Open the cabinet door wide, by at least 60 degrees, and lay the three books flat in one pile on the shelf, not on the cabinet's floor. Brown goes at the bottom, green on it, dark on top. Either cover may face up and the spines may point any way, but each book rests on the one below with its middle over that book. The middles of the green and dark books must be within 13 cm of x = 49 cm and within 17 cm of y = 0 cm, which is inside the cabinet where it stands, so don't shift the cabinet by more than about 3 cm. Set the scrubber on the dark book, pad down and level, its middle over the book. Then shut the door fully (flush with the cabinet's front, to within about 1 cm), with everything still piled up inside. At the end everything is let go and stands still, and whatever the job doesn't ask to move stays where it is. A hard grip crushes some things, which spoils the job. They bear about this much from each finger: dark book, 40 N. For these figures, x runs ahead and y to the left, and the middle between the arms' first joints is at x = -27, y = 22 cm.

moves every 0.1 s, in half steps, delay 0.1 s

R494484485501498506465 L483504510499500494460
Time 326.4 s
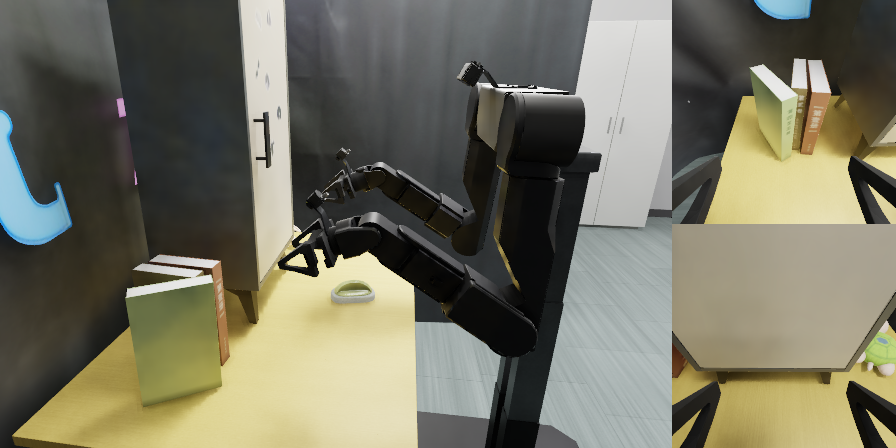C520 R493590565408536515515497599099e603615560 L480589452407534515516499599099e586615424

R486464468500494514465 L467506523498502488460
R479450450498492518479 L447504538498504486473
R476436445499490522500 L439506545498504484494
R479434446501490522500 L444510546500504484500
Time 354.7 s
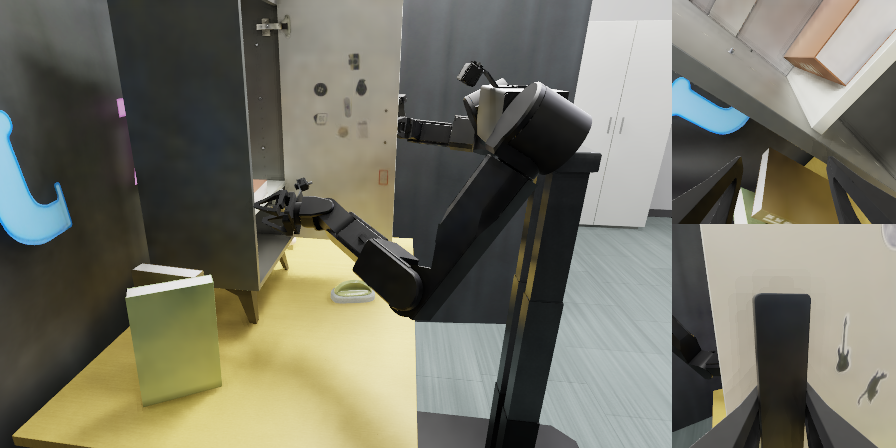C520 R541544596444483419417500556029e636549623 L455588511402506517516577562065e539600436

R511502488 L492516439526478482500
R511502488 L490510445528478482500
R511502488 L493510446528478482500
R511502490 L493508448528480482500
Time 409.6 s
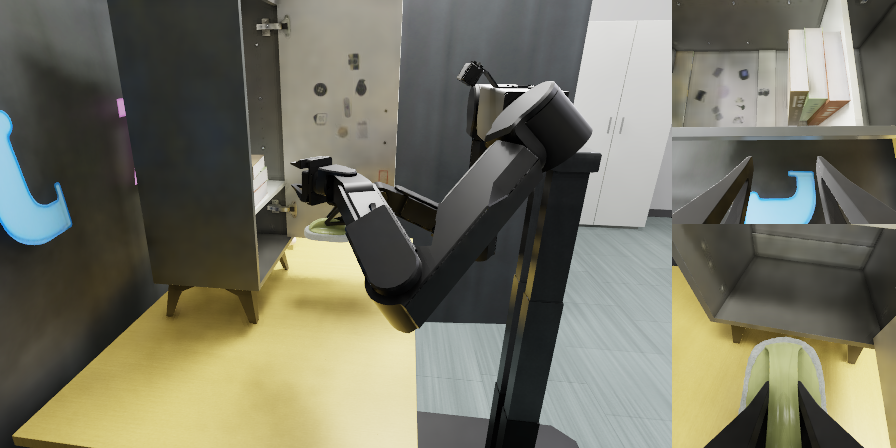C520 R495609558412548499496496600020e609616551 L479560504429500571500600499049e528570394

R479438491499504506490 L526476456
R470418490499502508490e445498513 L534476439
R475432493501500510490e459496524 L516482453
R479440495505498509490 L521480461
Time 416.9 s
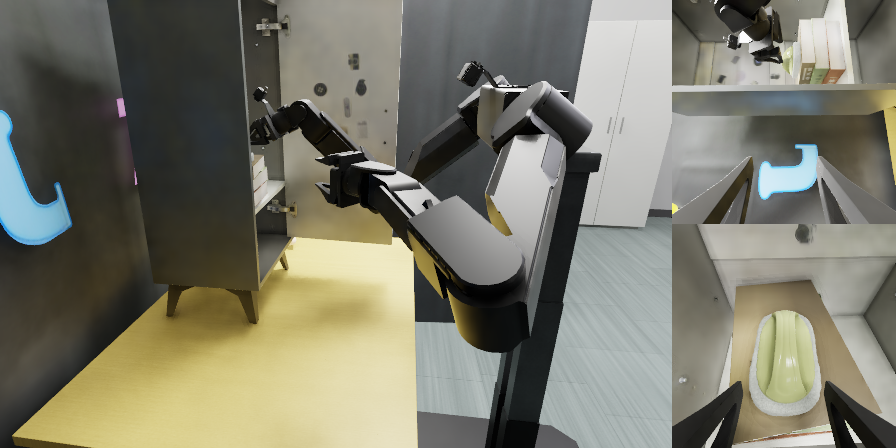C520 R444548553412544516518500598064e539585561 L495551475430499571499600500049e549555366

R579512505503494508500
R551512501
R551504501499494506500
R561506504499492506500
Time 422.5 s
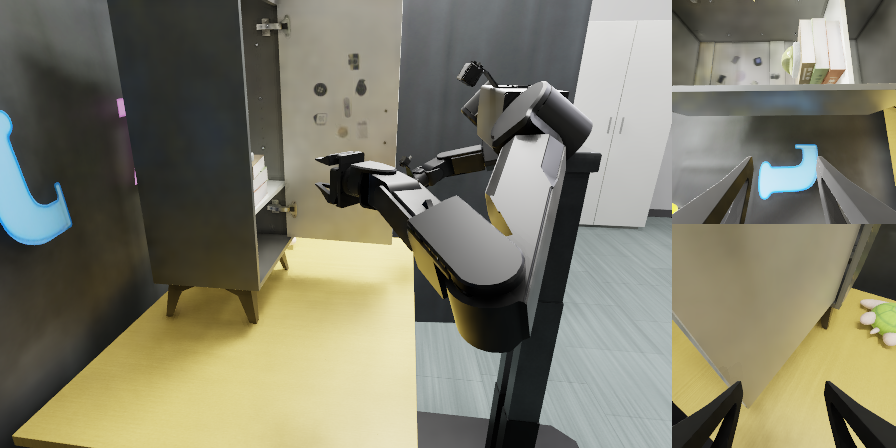C520 R547606605417543464460499592064e656554610 L495551475430499571499600500049e549555366

R443508510498494498500
R455506508
R473502508e473508510
R486500490
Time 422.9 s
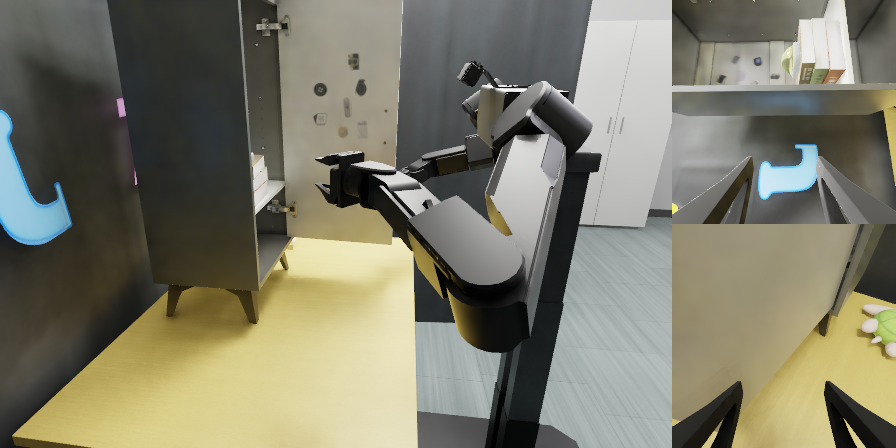C520 R537607607418542461457500590064e645556616 L495551475430499571499600500049e549555366

R493500481
R494496471
R493492467
R494490469499496504500
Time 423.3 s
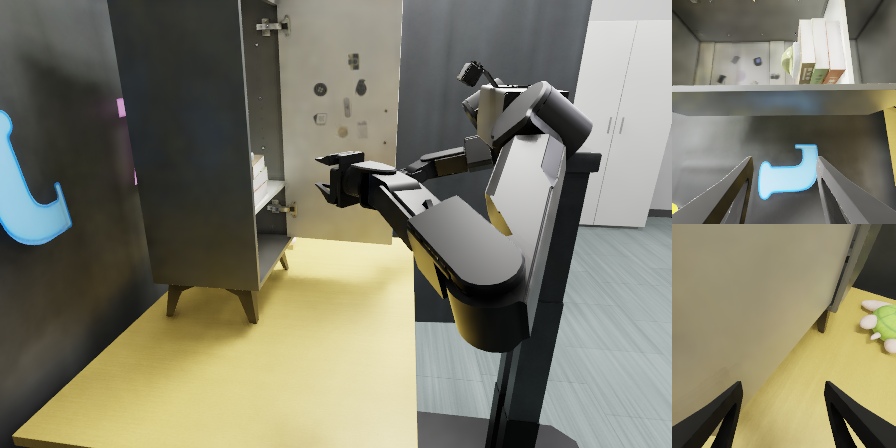C520 R536609606418544463459500591064e645557616 L495551475430499571499600500049e549555366

R494490471
R496492468
R494492469
R494490471
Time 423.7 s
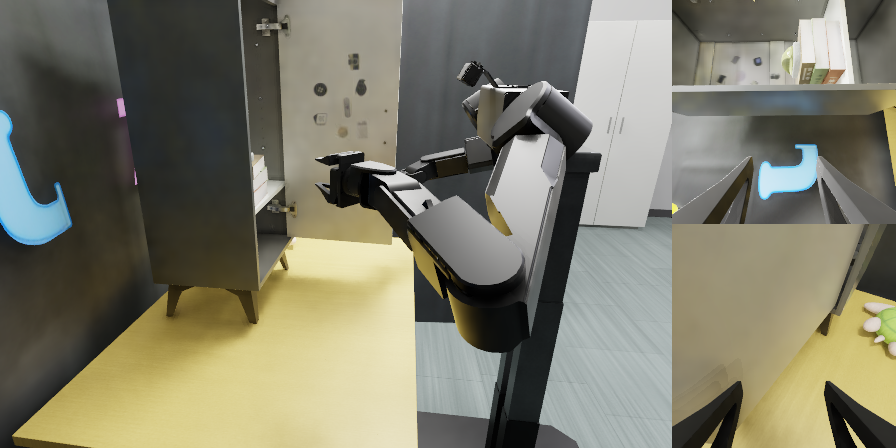C520 R535609603418544463459500591064e645558616 L495551475430499571499600500049e549555366

R495490478
R498492482
R498492486
R498492486
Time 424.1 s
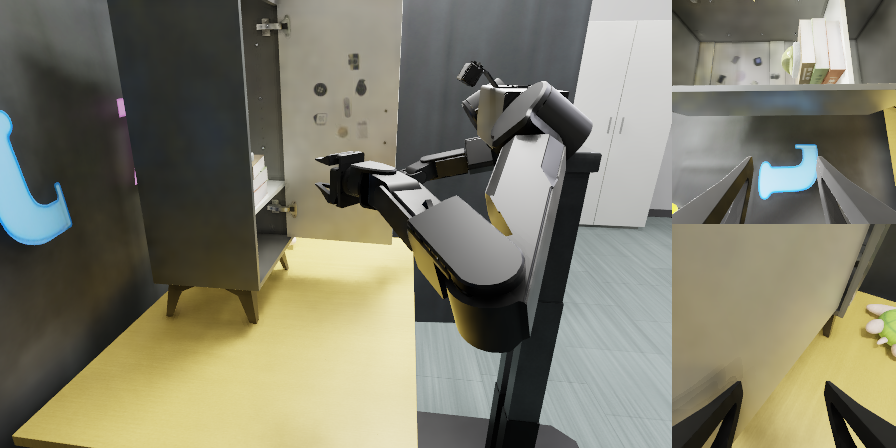C520 R535608602418543463458500591064e645559615 L495551475430499571499600500049e549555366

R498492486
R498492486
R499494490
R499496494
R499498496
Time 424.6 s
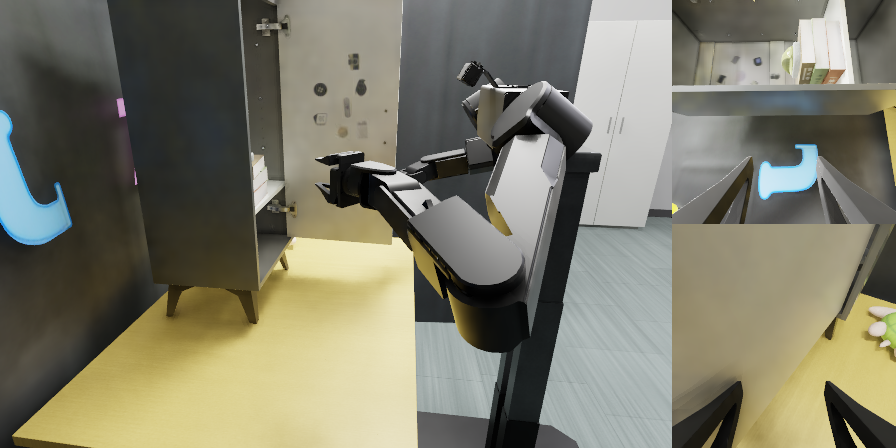C520 R535608601418543462458500591064e645559615 L495551475430499571499600500049e549555366

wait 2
R499498490500502500500
R496496482500504500500
R496496468498506502500
R494498458498506502500
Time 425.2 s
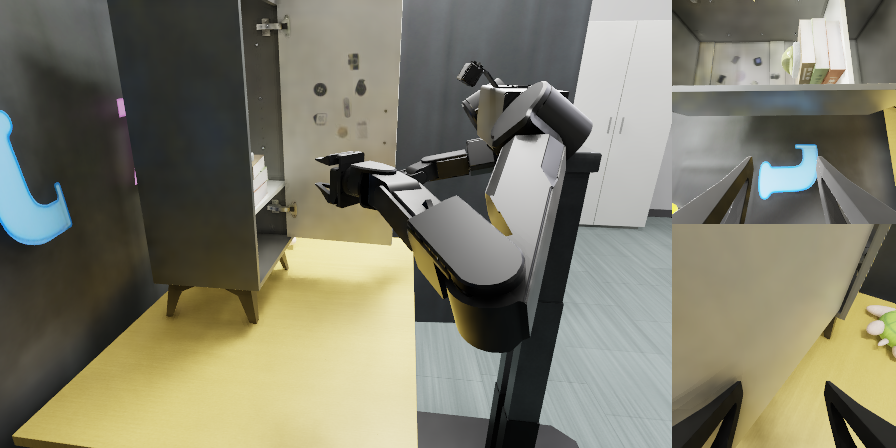C520 R534608599417543465461499592064e646561614 L495551475430499571499600500049e549555366

R492498439498504500500
R486498427498504500500
R481496418498502502500
R478496414498502502500
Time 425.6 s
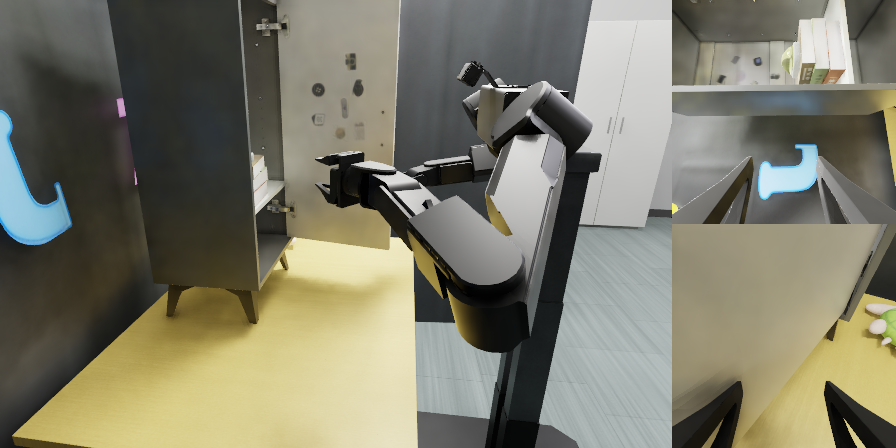C520 R531608588415543471468500595064e647569609 L495551475430499571499600500049e549555366

R480494428
R476494431496500503500
R471498433500504502500e475562463
R466496426498506502500e469572454
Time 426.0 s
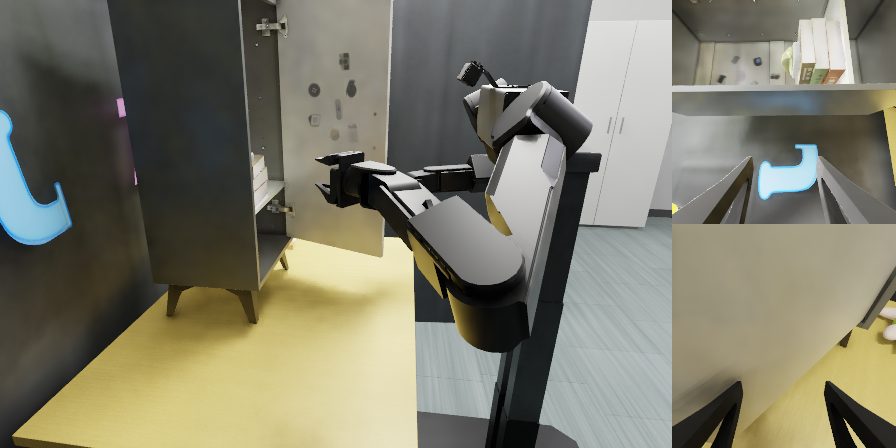C520 R527608577414544473470499595064e644578604 L495551475430499571499600500049e549555366

R461494424496506503500
R458494427496504503500
R456494431496504503500
R453496434498504502500
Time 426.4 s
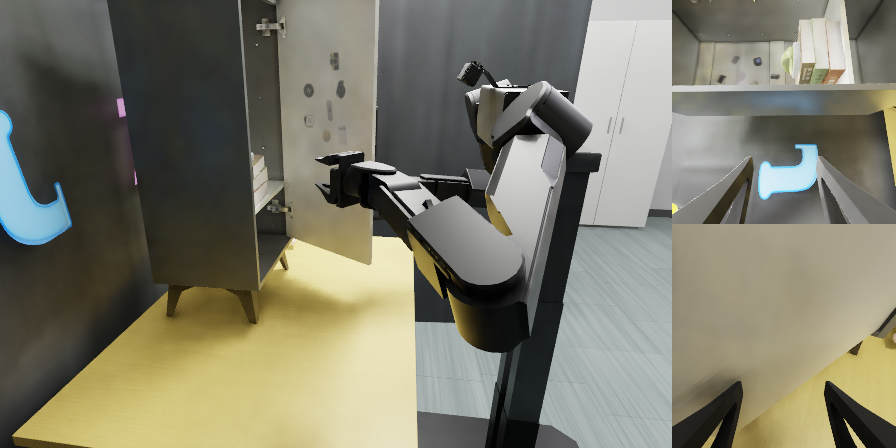C520 R519608565412543479476500597064e636592595 L495551475430499571499600500049e549555366

R449496436498504502500
R447498439496504503500
R444500443496506501500
R441508452498508498500
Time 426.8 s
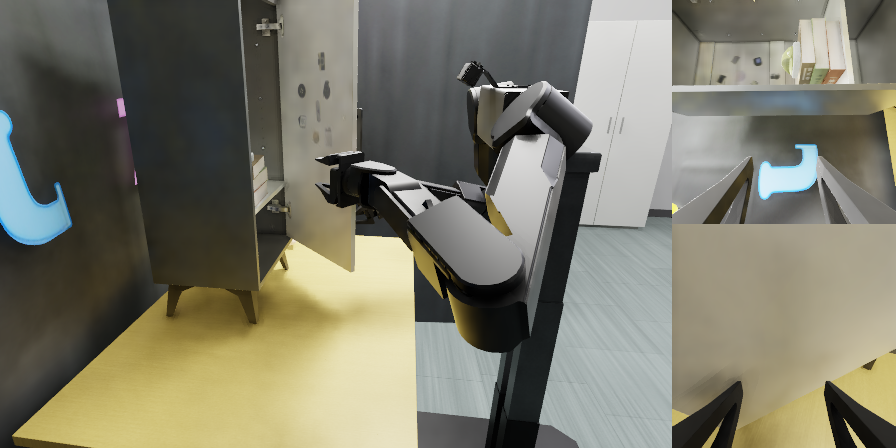C520 R509606553411542482480499598064e624603585 L495551475430499571499600500049e549555366

R438514456500508498500
R462518473
R461518477497504496500
R447520481501508496500
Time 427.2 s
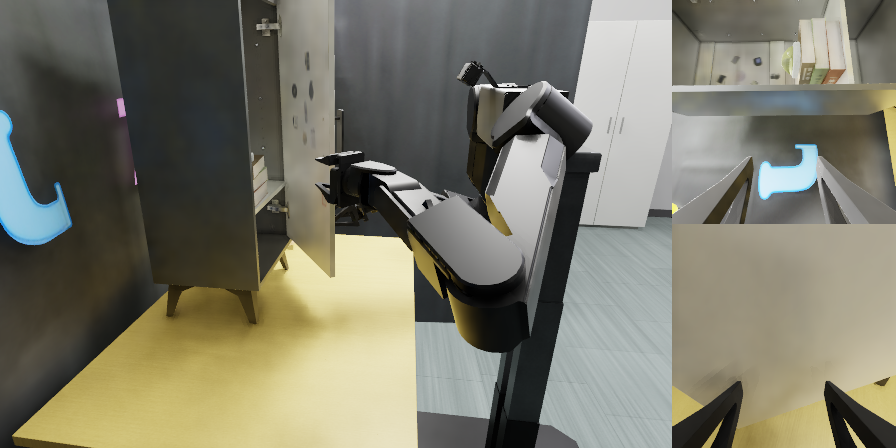C520 R499604545409540486485500599064e611609576 L495551475430499571499600500049e549555366

R429520467499510496500
R454518476499506496500
R451520478499504496500
R441520484501508496500
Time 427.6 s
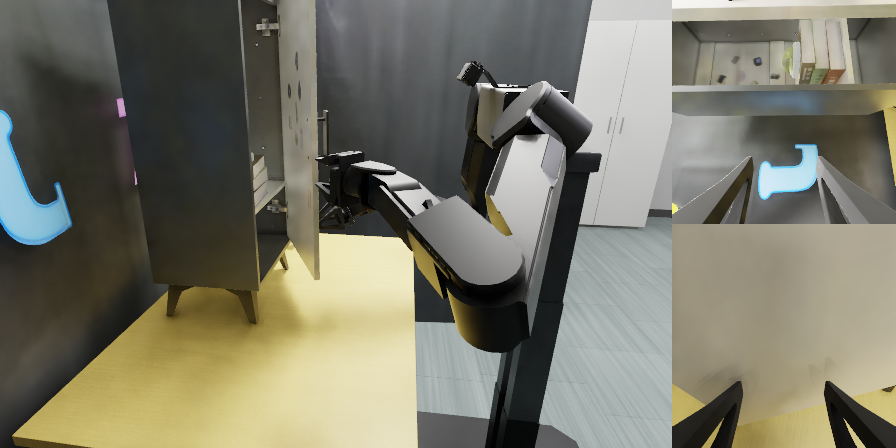C520 R489605541409540491490500600064e601612569 L495551475430499571499600500049e549555366

R424522478499510494500
R451522484499506494500
R454522490501508494500
R443526498503512494500
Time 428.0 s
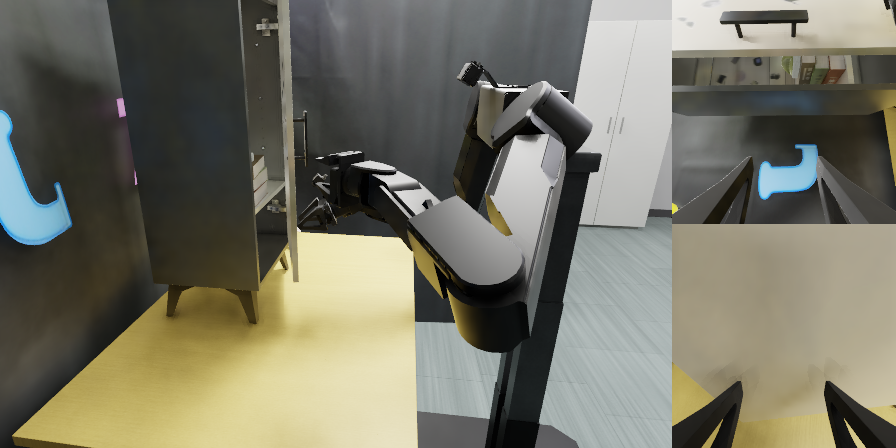C520 R478604537408540496496500600064e589613562 L495551475430499571499600500049e549555366

R425524486499510494500
R450518489499506496500
R461524497501508494500
R462528505503510494500
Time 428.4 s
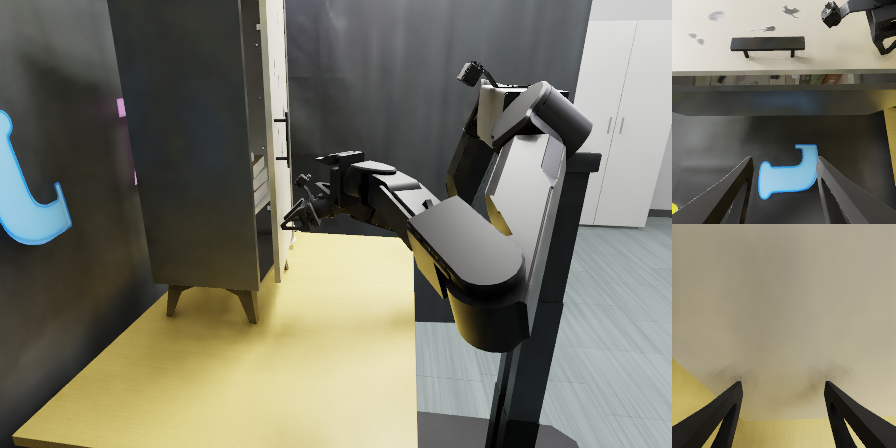C520 R467604536408540502502501600064e580612557 L495551475430499571499600500049e549555366

R457528498501508494500
R464518501501508496500
R472522502501506496500
R478522503501506496500
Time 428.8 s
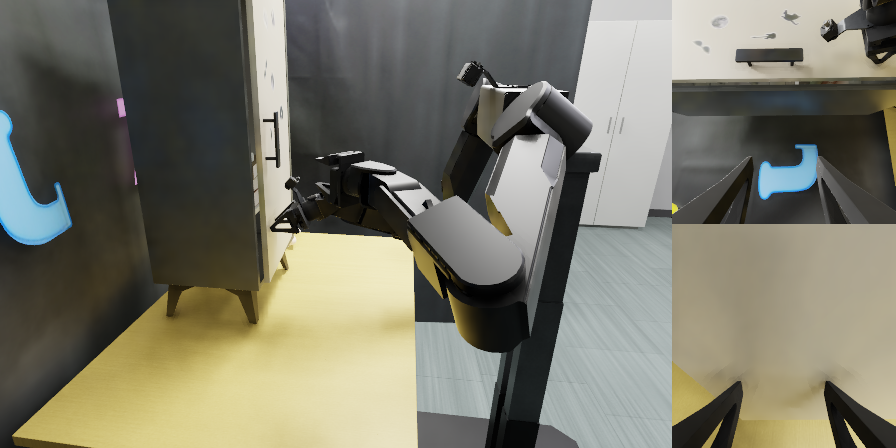C520 R460605536409540506508501600064e574610554 L495551475430499571499600500049e549555366

R482522504501506494500
R488520502501502494500e485492510
R489520506501504496500e484492514
R487520506503504495500
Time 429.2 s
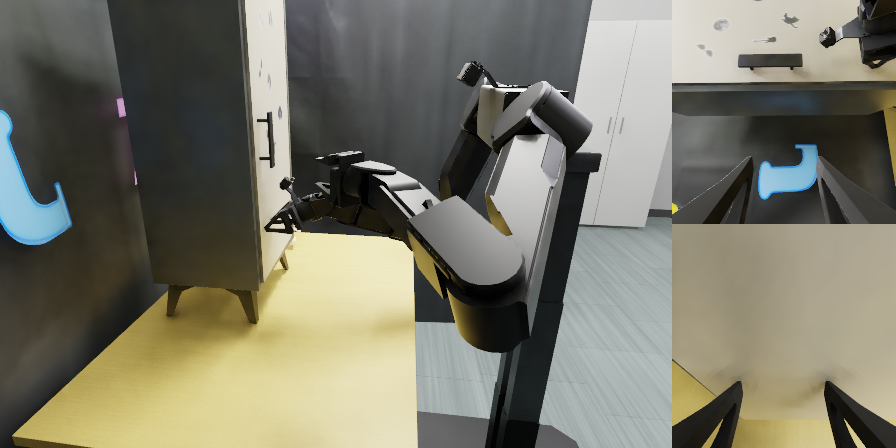C520 R457604535409541509511502599064e570609552 L495551475430499571499600500049e549555366

R485524510503504495500
R485522510503504495500
R493522509503504494500
R495522507503502494500
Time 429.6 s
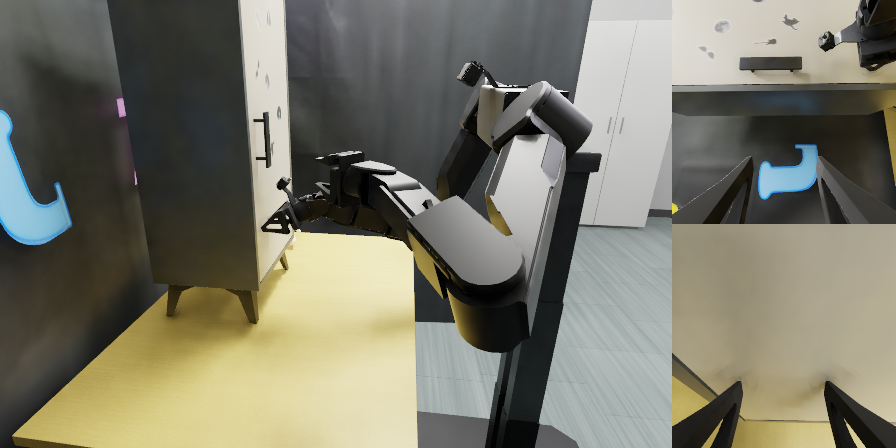C520 R455605535409541511513502599064e568608553 L495551475430499571499600500049e549555366

R495522507503502495500
R495524509
R495522509503502494500
R495524507503500494500
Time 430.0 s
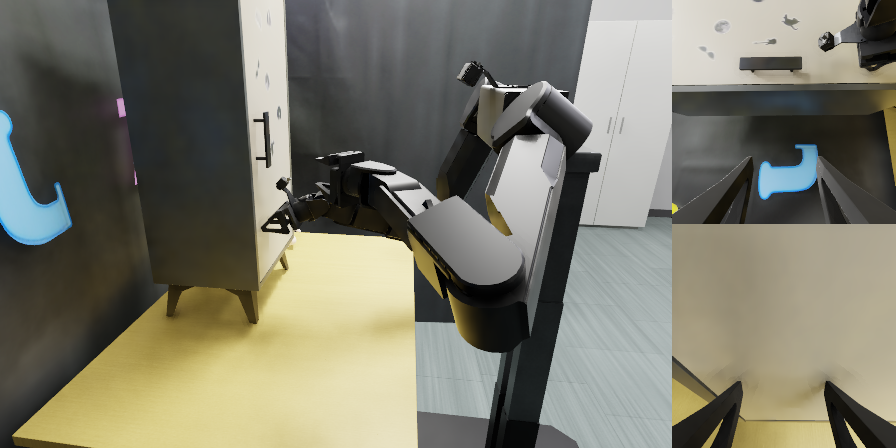C520 R455605535409541512513501599064e569608553 L495551475430499571499600500049e549555366

R495522507
R495522507
R495522507
R495522509
R495522509
R495522509
R495522507
R519520506
R544516500
R564502499
R569494501
R558486508
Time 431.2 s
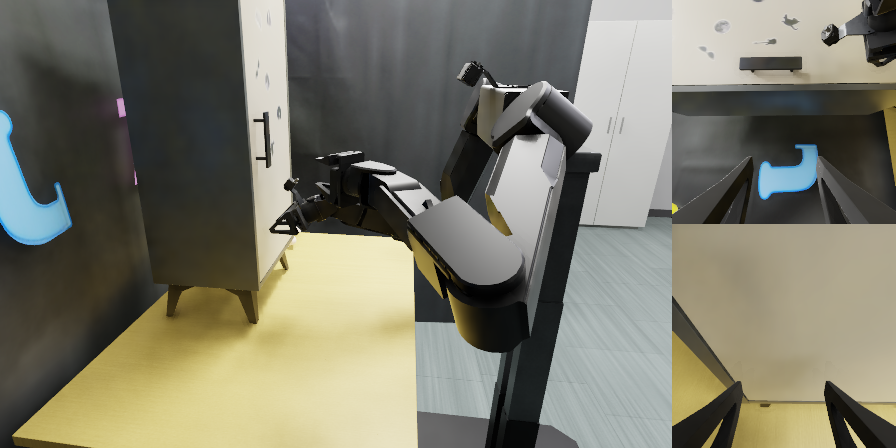C520 R462605534410543511513501599064e573610552 L495551475430499571499600500049e549555366

R540486509
R545476508e526504525
R558464508e526502529
R540468509
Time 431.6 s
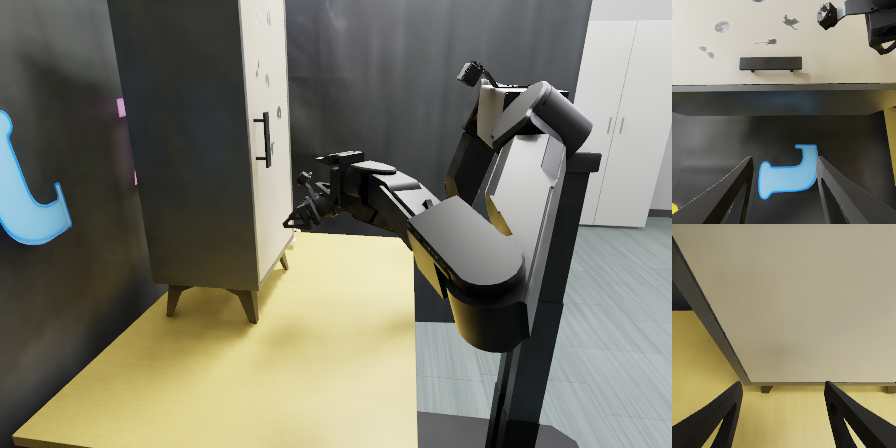C520 R471600534411543512514501599064e579612554 L495551475430499571499600500049e549555366

R517490504
R505510503
R505512505
R505512505
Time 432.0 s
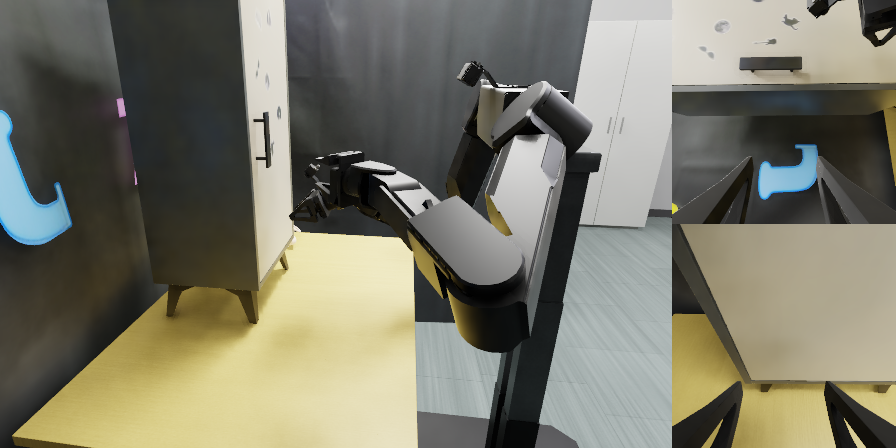C520 R474596535410541512513501599064e580612556 L495551475430499571499600500049e549555366

R505512505
R503510506
R503508504
R500504502
R500504502
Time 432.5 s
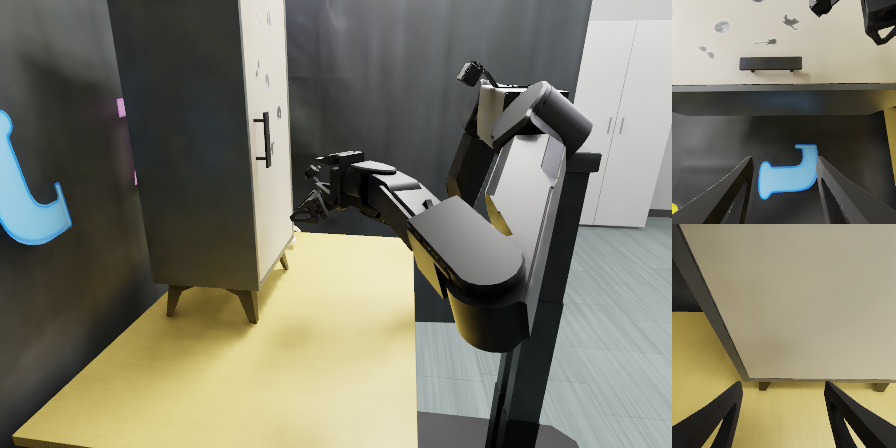C520 R475597535410542512513500599064e581612557 L495551475430499571499600500049e549555366

R500504502
hold
hold
hold
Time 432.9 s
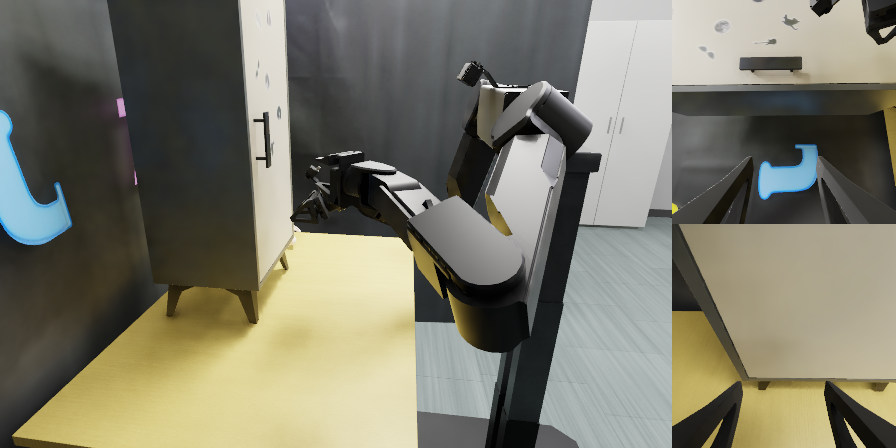C520 R475597535410542512513500599064e581612557 L495551475430499571499600500049e549555366

hold
hold
hold
hold
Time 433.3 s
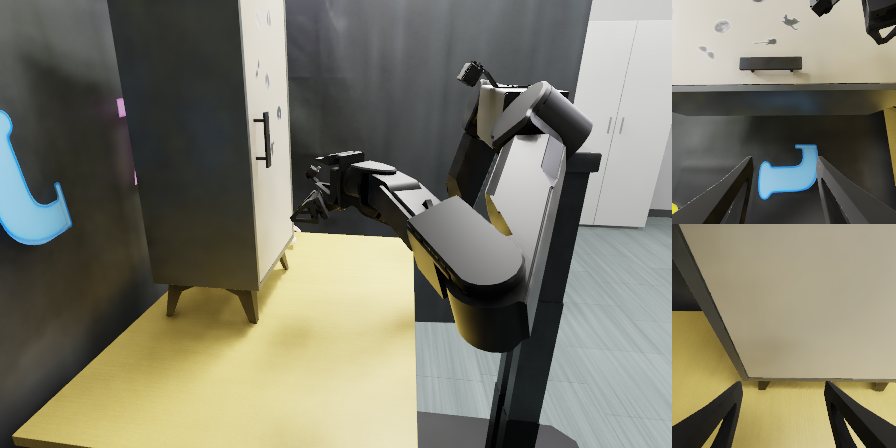C520 R475597535410542512513500599064e581612557 L495551475430499571499600500049e549555366

hold
hold
hold
hold
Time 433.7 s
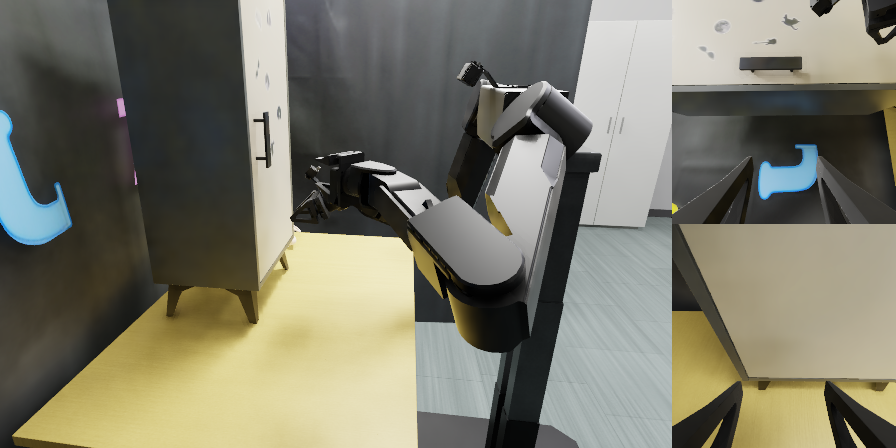C520 R475597535410542512513500599064e581612557 L495551475430499571499600500049e549555366

done
